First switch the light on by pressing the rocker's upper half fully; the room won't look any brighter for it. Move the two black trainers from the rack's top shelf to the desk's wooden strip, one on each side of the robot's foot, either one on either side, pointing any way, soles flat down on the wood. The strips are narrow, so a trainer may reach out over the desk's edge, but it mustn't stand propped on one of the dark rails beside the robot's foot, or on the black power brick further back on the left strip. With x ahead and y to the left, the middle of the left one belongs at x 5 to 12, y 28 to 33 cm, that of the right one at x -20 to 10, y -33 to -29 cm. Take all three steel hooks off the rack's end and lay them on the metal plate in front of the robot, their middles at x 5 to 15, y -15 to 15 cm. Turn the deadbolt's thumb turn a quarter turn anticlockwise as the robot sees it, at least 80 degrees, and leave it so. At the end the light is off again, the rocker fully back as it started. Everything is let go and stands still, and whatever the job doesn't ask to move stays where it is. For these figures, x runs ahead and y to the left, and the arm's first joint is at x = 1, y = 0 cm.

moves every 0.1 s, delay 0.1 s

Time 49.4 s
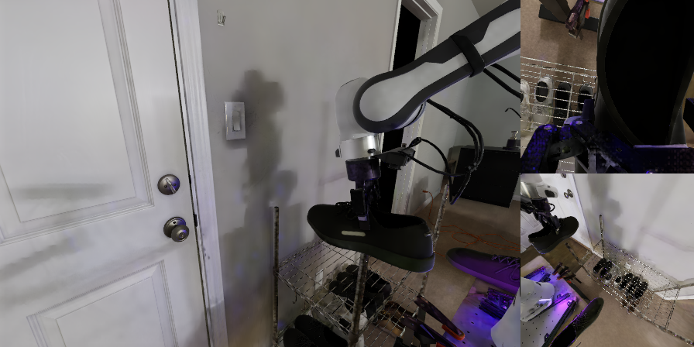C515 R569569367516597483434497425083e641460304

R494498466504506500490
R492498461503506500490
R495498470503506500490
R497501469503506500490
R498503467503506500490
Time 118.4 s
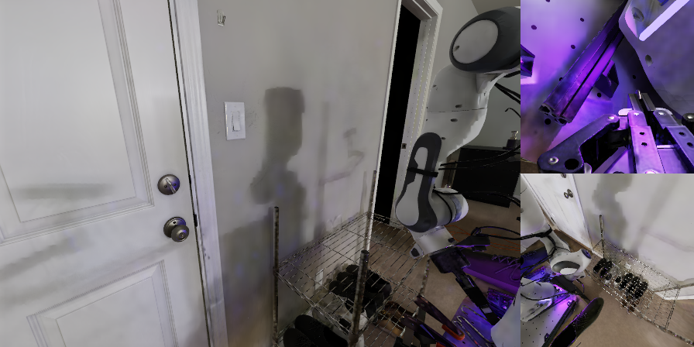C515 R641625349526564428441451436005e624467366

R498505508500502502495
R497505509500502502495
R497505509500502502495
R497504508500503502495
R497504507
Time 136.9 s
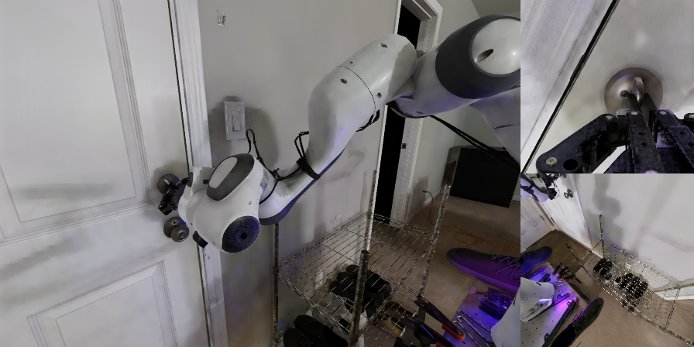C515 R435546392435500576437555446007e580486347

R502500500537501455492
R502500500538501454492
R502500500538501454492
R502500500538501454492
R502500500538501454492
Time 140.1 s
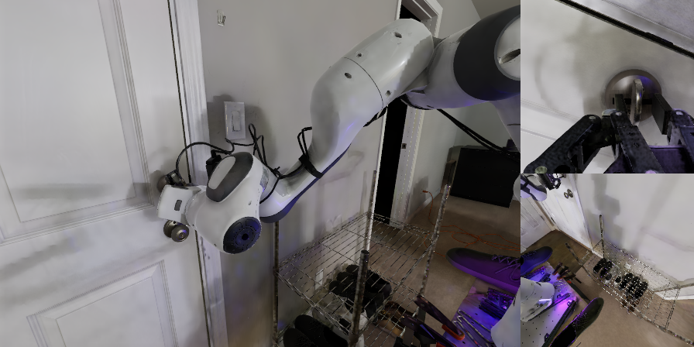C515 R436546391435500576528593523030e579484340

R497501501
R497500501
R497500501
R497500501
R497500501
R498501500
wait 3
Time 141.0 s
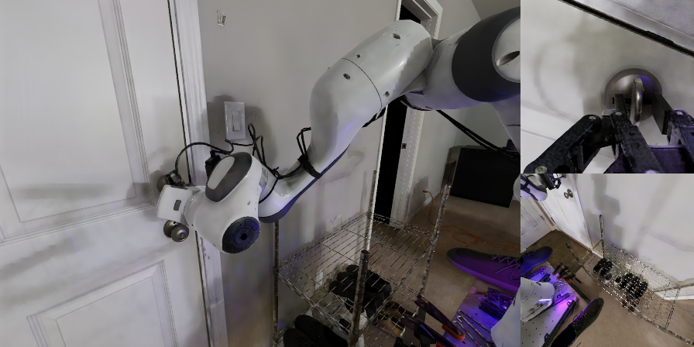C515 R435546391435500576528593523030e579485340

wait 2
R510496489
R521493479500501501500
R529491471
R544479482499505504496
R557467496498510506500
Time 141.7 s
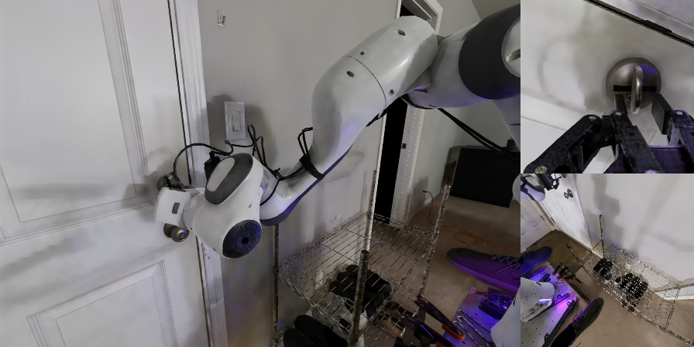C515 R436546387434501576528593523030e580483338

R566457515497514509491
R570451527496516511495
R557463522497512509491
R557464525497512509495
R560464528497514510495
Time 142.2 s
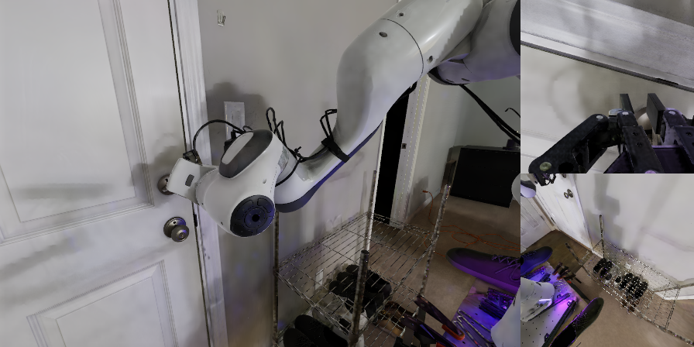C515 R450532392446500584522596515018e590474335

R565460533496516511494
R568456535496517512495
R570454536496517512491
R570454536496517512495
R571455535496517512490
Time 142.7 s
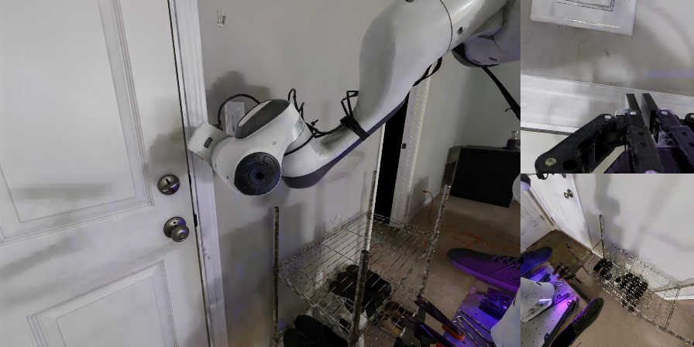C515 R467517405462499592511599505007e599467335

R570456534496518512495
R555470522497513508500
R540484511499508505500
R528496502500505502500
R521503499501504501500
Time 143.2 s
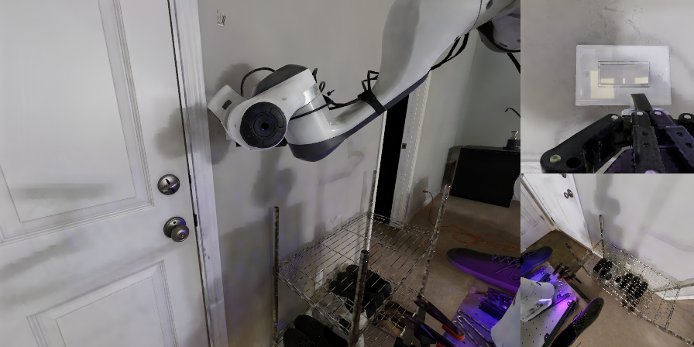C515 R481504416475501597501600499000e608463334

R519504498501504500500
R518502499501503501500
R516500497
R511498497
R507497497
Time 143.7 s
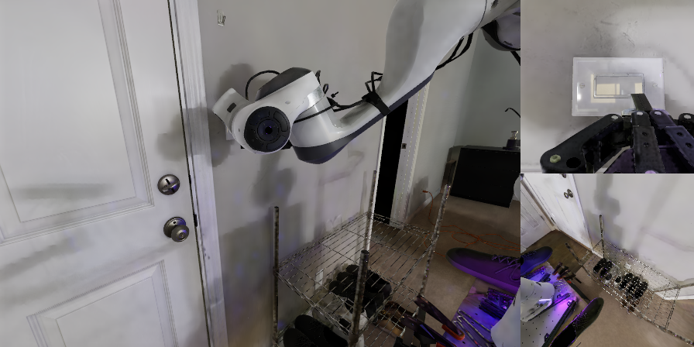C515 R485505416478501598500600499000e610462334

R503498498
hold
hold
R498501501
R498501502
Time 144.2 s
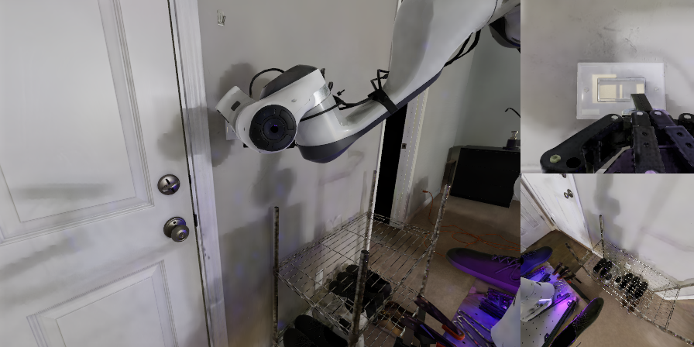C515 R487504415478500598500600500000e611462333

R498501502
R497501502
R497501501
R497501501
R497501501
R496503513
R495505526
R495504524
R491503528
R487502527
R486501526501497500500
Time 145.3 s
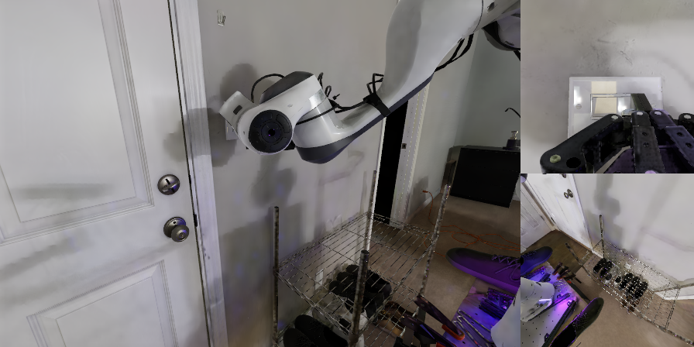C515 R488507422481501598500600499000e610462335

R484501524501497500500
R483500520501497500500
R483499515501496500500
R483498512501496500500
R483497511501496500500
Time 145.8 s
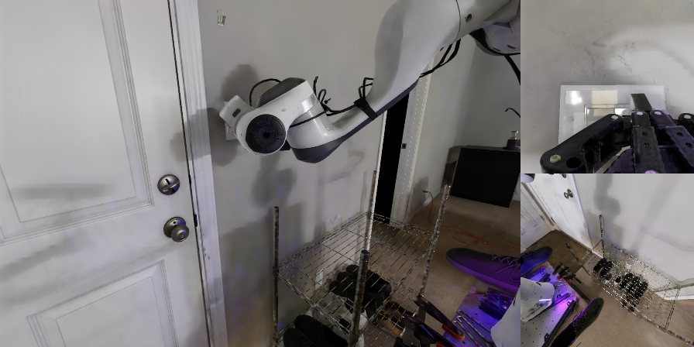C515 R487508428482501598500600499000e607464337

R483497510501496500500
R483497510501496499500
R483497511501497499500
R483497510501497499500
R485496509501497499500
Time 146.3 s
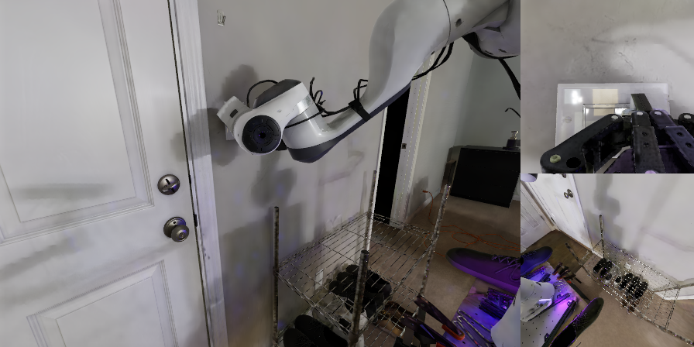C515 R485508431481500598499600500000e605465338

R486497507500496499500
R488496505500496499500
R489496504501496499500
R490496504501497498500
R490497503501497498500
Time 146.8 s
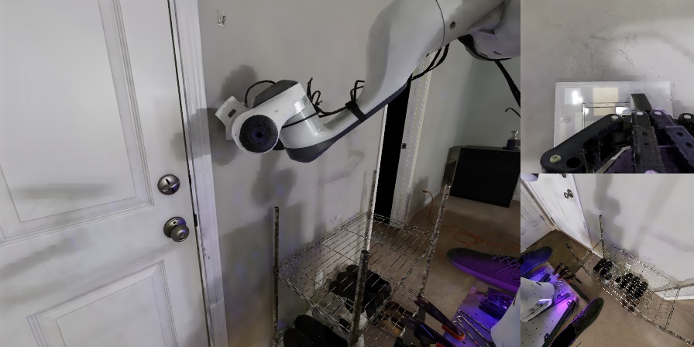C515 R484508432481500598499600499000e604465339

R491497503501497498500
R493498502
R495498500
R500500500500500500500
hold
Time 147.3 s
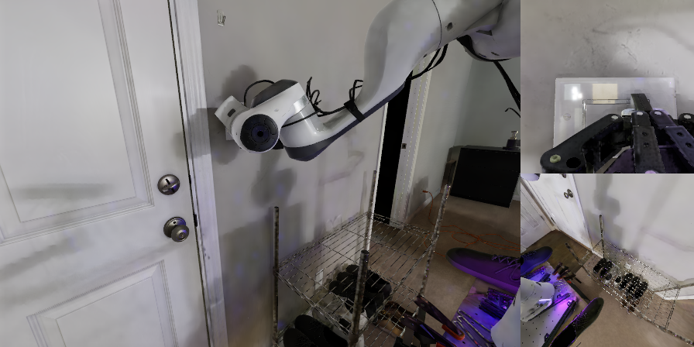C515 R482507433479500598499600499000e604465339

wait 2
R509499488500500500514
R519498477500500500505
R525497470
R533490462500501500535
R539484459500502501540
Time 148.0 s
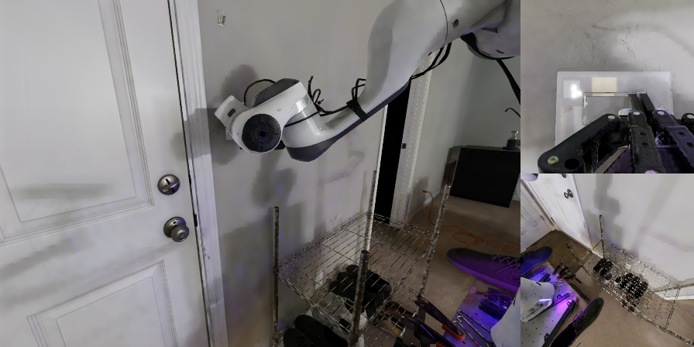C515 R482507429477501597500600499006e606464338

R542482460500503501539
R538487469500503500529
R536490473500503499540
R534493477499504499540
R532494478499504499540
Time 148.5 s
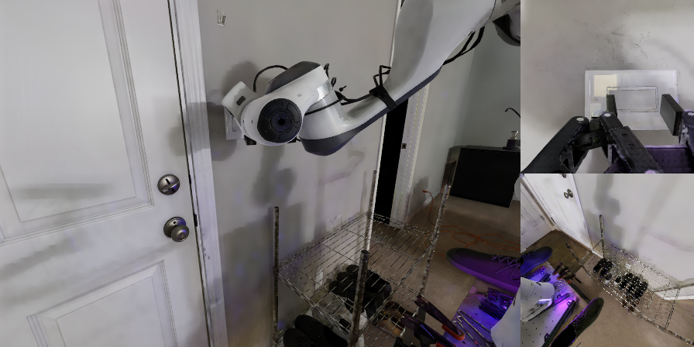C515 R488501419476500597499600500051e614461334

R530494479499504499531
R528495481500504499522
R527496483500504499512
R526497484500504499500
R526498485500504499500
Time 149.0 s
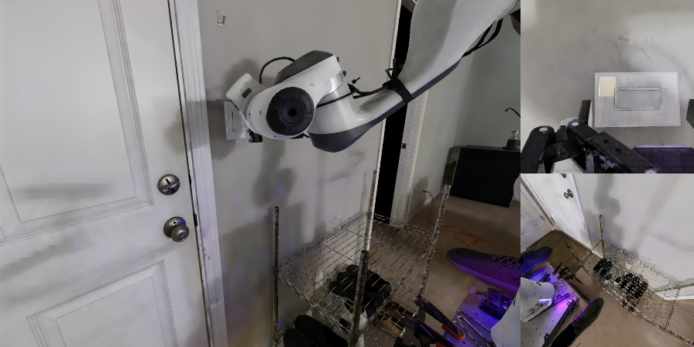C515 R491498415476500597499600500087e619459332

R526498485500504499500
R525498486500504499500
R523500488500504499500
R522501491500504499500
R521502492499504499500
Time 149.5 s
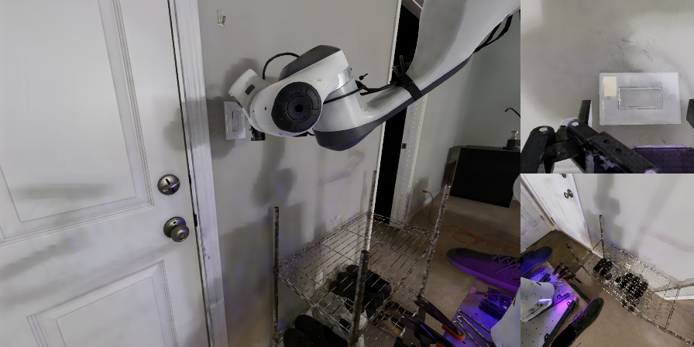C515 R493497412476500597499600500087e621458331

R520502493499504499500
R520502493500504499500
R517501493500503499500
R512500495
R507500497
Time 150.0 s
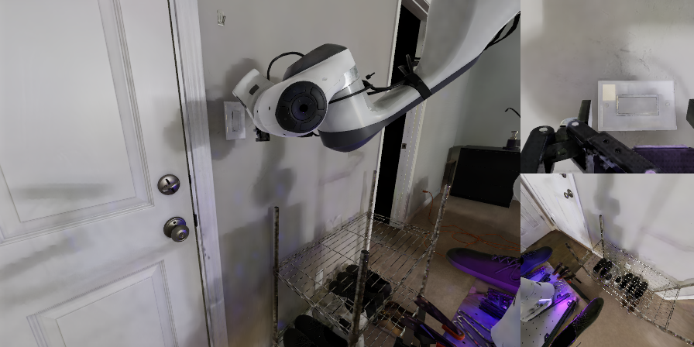C515 R497497411478500598499600500087e623458330

R502499500
hold
R497501501
R497501501
R497501501
R497501501
R497501501
R497501501
R497501501
R497501501
R497500501
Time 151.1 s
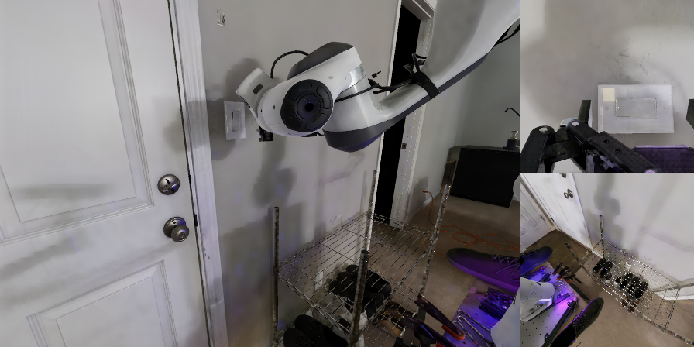C515 R499497410479501598500600499087e625458329

R498499501
R498498501
R498498501
R498498501
hold
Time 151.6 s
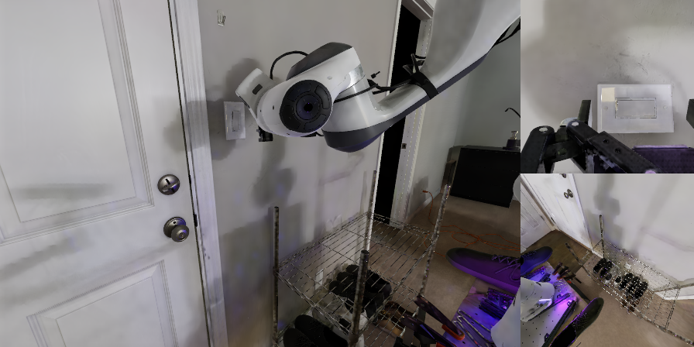C515 R499497410479501598500600499087e624458330

hold
hold
hold
hold
hold
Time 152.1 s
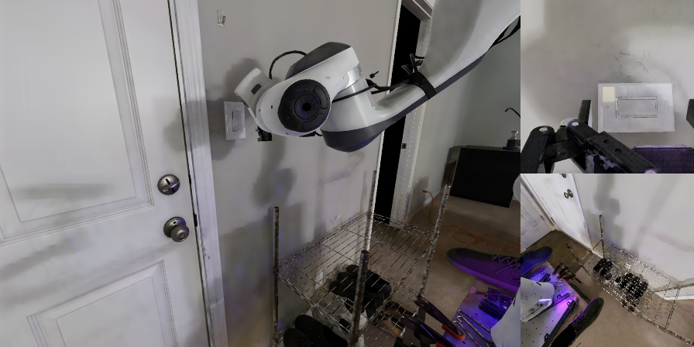C515 R498497410479500598500600499087e624458330

hold
hold
hold
hold
hold
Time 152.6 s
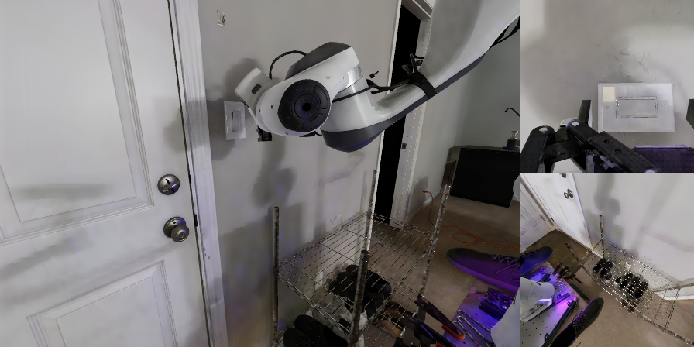C515 R498497410479500598500600499087e624458330

hold
hold
hold
hold
hold
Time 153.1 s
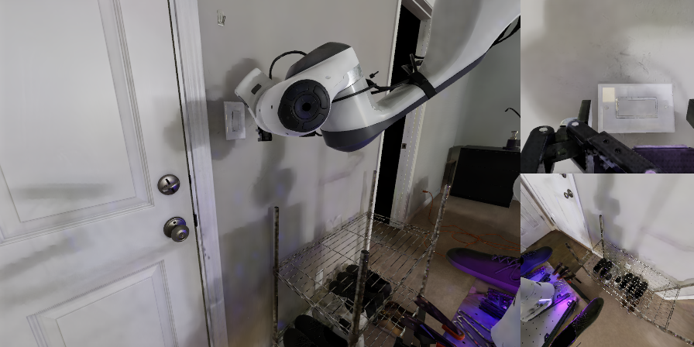C515 R498497410479500598500600499087e624458330

done
